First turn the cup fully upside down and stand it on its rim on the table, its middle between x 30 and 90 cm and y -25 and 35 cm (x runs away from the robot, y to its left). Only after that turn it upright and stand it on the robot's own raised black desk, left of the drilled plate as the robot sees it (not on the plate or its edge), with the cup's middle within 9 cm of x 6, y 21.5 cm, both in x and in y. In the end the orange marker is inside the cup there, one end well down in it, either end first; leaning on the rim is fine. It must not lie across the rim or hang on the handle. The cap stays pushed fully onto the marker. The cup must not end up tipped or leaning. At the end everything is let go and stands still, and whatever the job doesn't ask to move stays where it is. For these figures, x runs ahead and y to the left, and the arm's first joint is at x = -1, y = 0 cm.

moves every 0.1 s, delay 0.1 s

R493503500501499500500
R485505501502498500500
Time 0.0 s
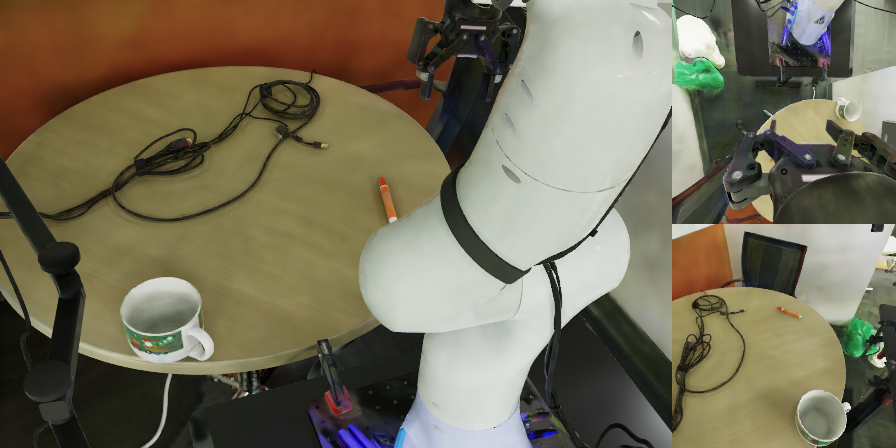C541 R543641470489596473406481471088e548541373

R472510502503496501500
R460514503505495501500
R456515503506496502500
R453516502506496502500
R453516502506497503500
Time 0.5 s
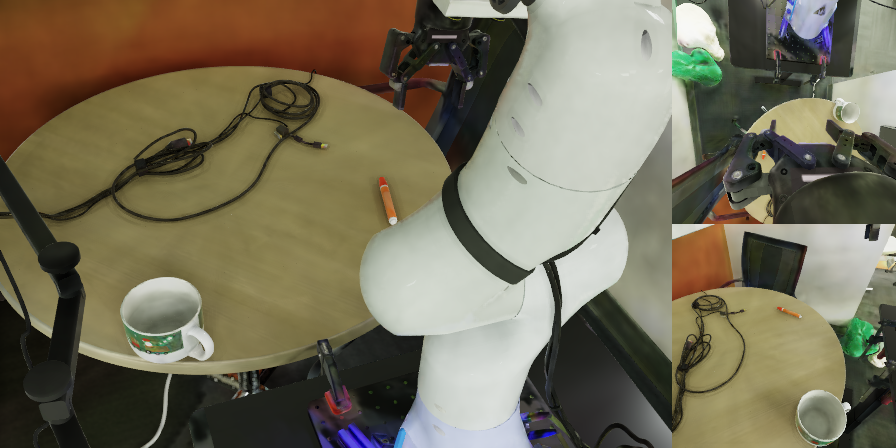C541 R531646470491597476409482463088e547541373

R452516502506497503500
R463512501505498502500
R463512502505498502500
R460513503506498502500
R455515504506497503500
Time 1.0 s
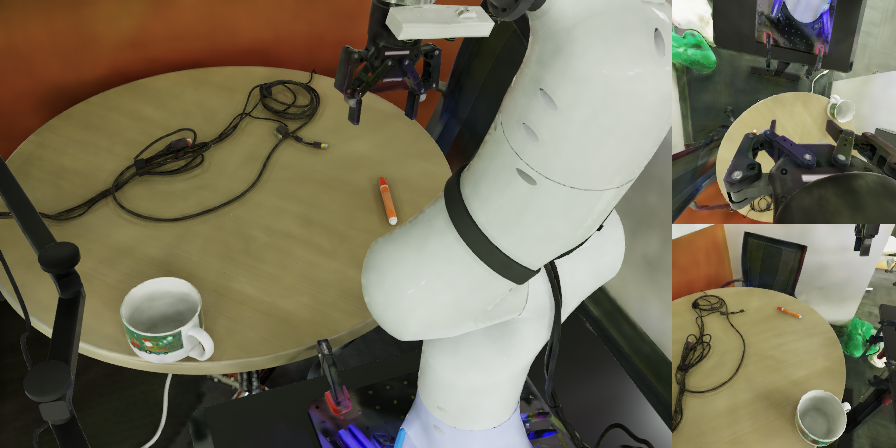C541 R518651470491598480411483457088e546541374

R463513502505498502500
R462514503505498502500
R460515504505497502500
R455517504505497503500
R463514503504498502500
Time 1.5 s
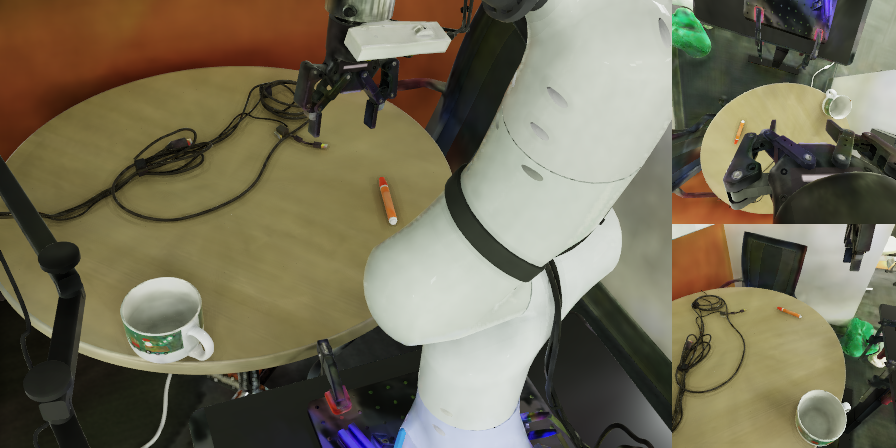C541 R503656471490598486415484450088e544541376

R462515502504498502500
R460516502505497502500
R455517501505497503500
R464514500504498502500
R466516495504498502500
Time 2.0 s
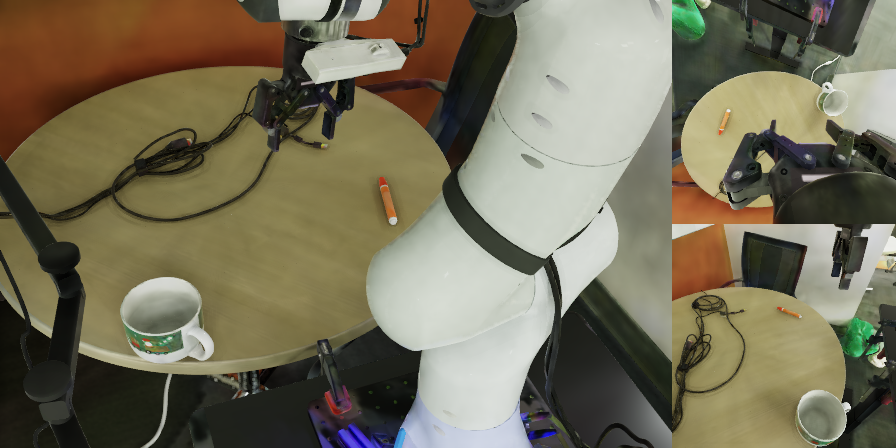C541 R489661470489599490419485444088e540541380

R466518490505497503500
R462521485506496503500
R462523479506495503500
R463524475506496503500
R465524472506496503500
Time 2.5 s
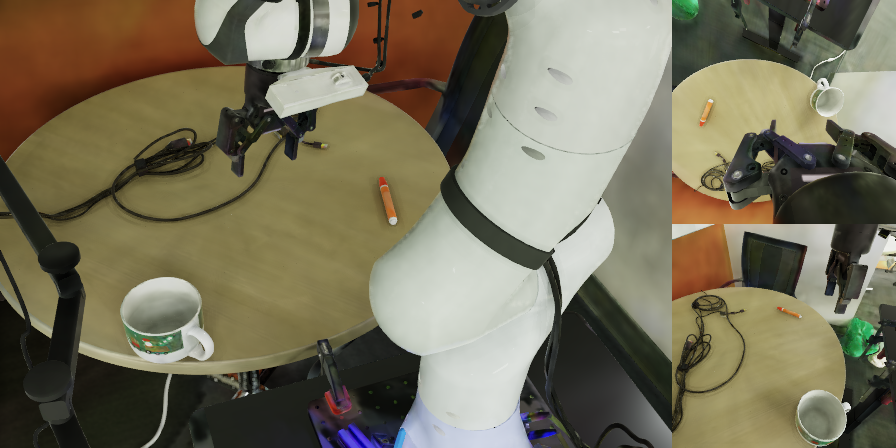C541 R476668465488599495423487437088e537541382

R475518479505498503500
R476518478505497503500
R475519478505497503500
R470522474505496503500
R475518479504497502500
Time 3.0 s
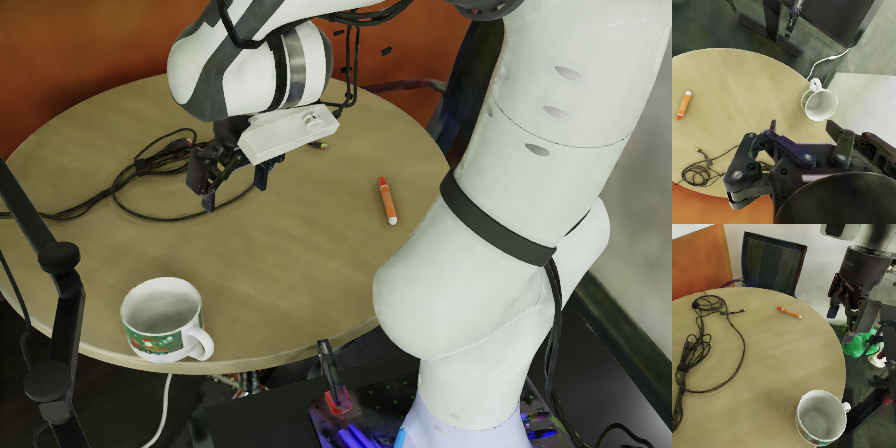C541 R466676456485599500428490431088e534541382

R474519478504497502500
R473520478505497503500
R470522475506497503500
R476519479504498502500
R476520477504497502500
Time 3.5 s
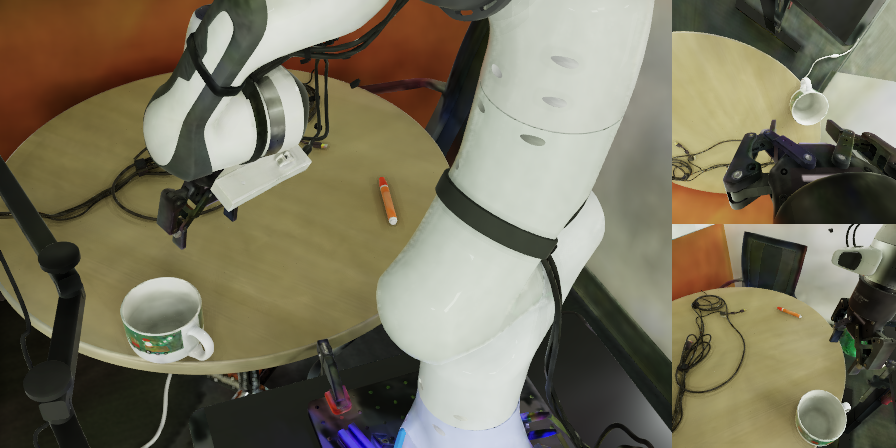C541 R456683447483599505433492426088e529542384

R476522478505496503500
R475523476506496503500
R480519480505497502500
R487520483505496501500
R493519487505496502500
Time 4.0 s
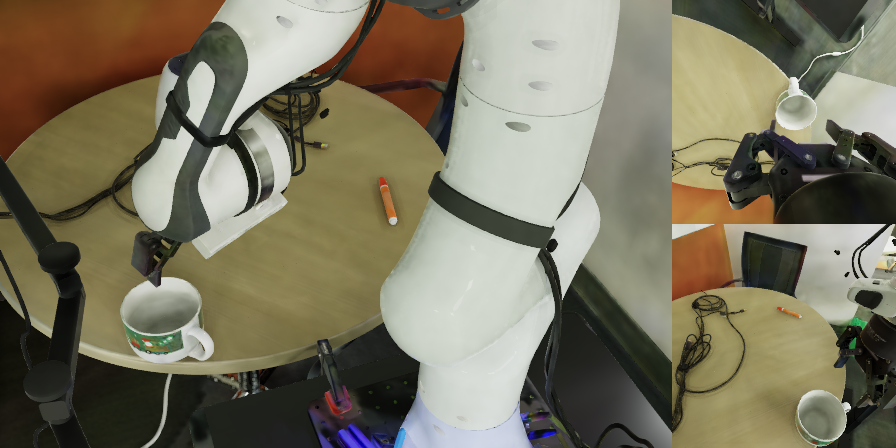C541 R448691438481598509438495422088e522544388

R497518488505496502500
R499517489504497502500
R500514491503497502500
R499509494502498502500
R500507496
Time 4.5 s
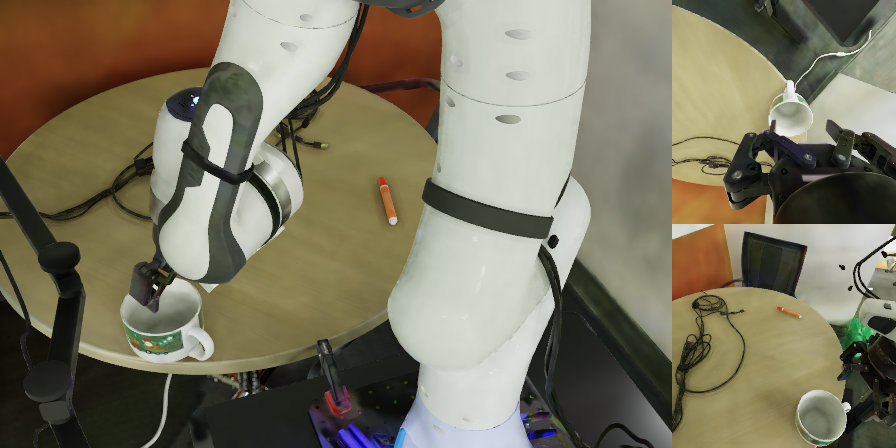C541 R447697433479597512442498418088e517546391

R502506498502499501500
R504506498503499501500
R504507496503498502500
R504507495503498502500
R503505497
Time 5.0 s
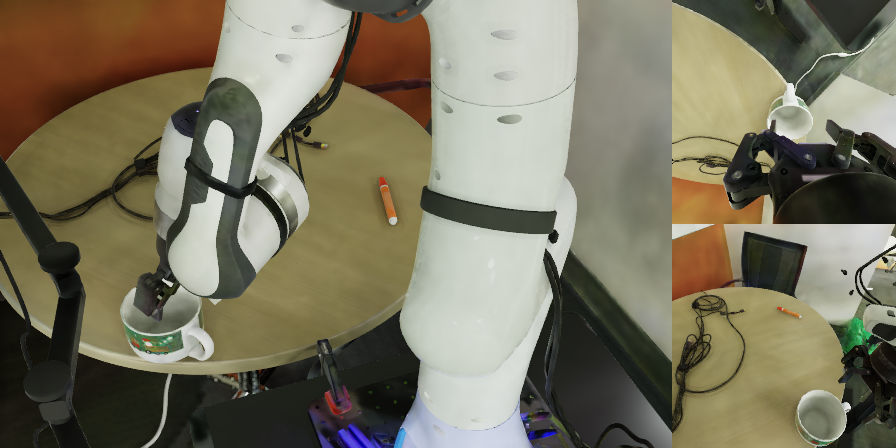C541 R448700432478597514444500417088e514547392

R502503499
hold
hold
R500499502
hold
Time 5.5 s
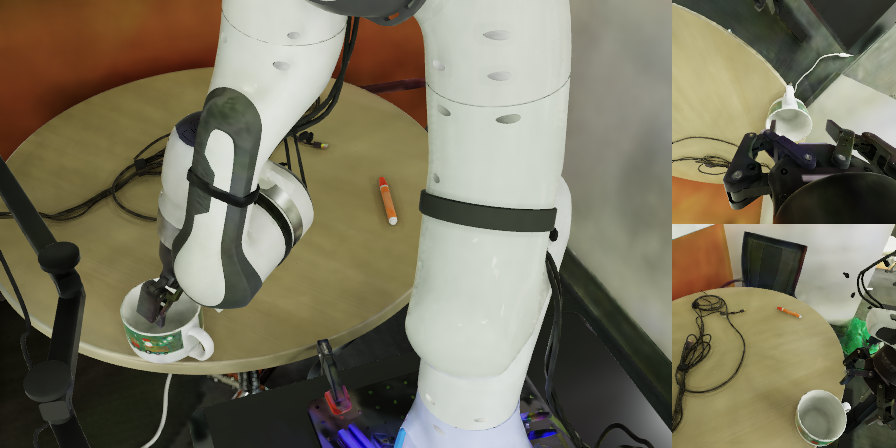C541 R449701431478596515445500417088e512547392

hold
hold
hold
hold
hold
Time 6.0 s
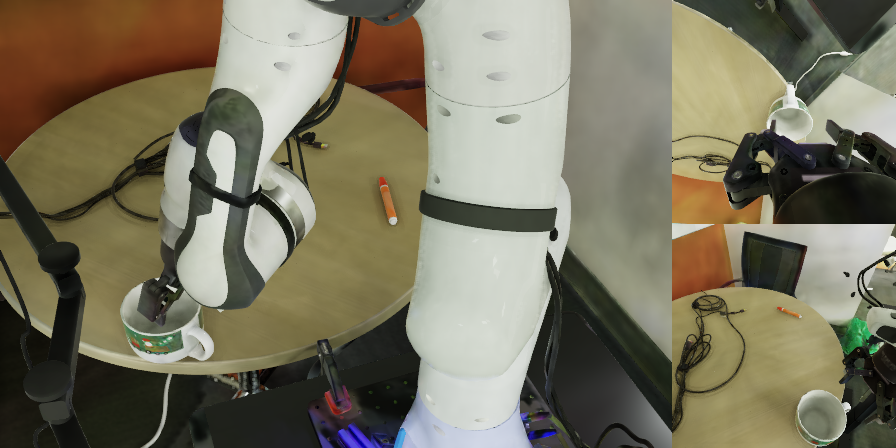C541 R449701432477596515445500416088e512548392

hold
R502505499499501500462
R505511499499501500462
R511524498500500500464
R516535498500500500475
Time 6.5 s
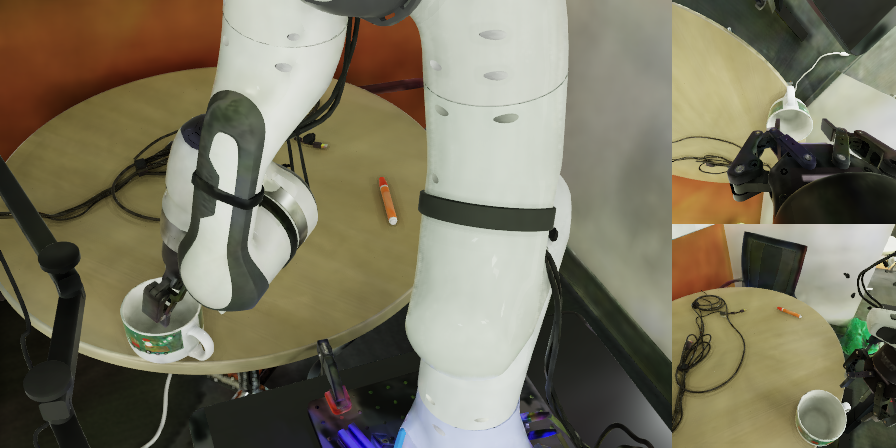C541 R450702431477596515445500417070e511548393

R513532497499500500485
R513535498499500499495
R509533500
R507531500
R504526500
